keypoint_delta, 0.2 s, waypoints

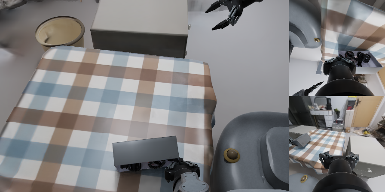R 236 646 875, -81 58 -8, -10 0 100, 101. L 99 786 394, -2 67 75, -99 6 -8, 2. Camera 851, 0 78 63, 100 0 0

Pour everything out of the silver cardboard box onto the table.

L496503534504485512495486511
